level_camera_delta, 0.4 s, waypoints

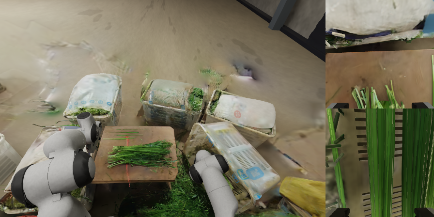R 490 1398 555, 22 96 -16, 93 -15 33, 60. L -427 940 581, 0 100 -1, 1 1 100, 60. Camera 1495, 2 71 70, 100 -2 0

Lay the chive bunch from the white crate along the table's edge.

R503504507501499502501 L500500500500500500501
